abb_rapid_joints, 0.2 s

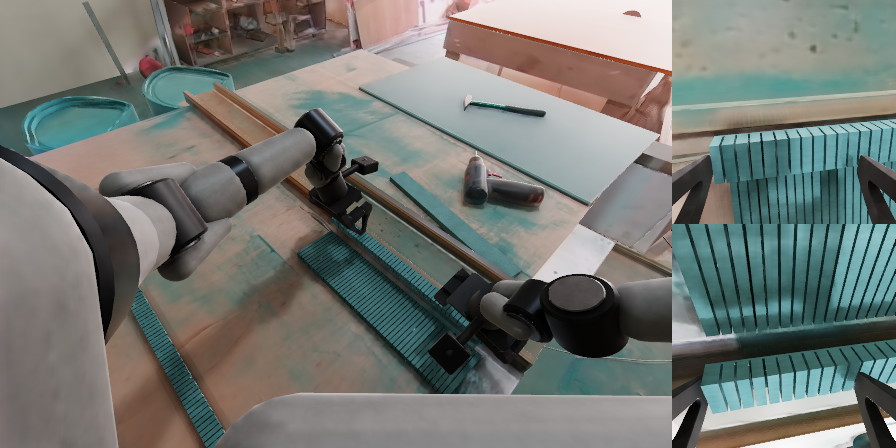R joints -63 65 -105 -128 -44 34 -46, 344 -174 63, 30 -7 -95, 72 67 17, 90. L joints -46 14 -45 -73 19 66 -38, 575 34 73, 7 -33 -94, -77 -62 16, 90. Torso joints 678. Base. Camera 66 58 585, 70 0 -72, 1 -100 1
T_ROB_R: MoveAbsJ [-63.0,65.1,-104.9,-128.5,-44.3,34.5,-45.9], vmax, fine, tool0;
T_ROB_R: g_MoveTo 90.0;
T_ROB_L: MoveAbsJ [-45.8,14.3,-45.3,-73.2,19.3,66.3,-38.4], vmax, fine, tool0;
T_ROB_L: g_MoveTo 90.0;
Set_torso [678.0];
Set_base [0.0,0.0,0.0];

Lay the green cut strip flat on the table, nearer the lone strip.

T_ROB_R: MoveAbsJ [-63.0,64.3,-105.2,-129.2,-45.0,35.5,-45.5], vmax, fine, tool0;
T_ROB_R: g_MoveTo 89.3;
T_ROB_L: MoveAbsJ [-45.6,15.7,-45.5,-74.9,20.2,66.3,-38.9], vmax, fine, tool0;
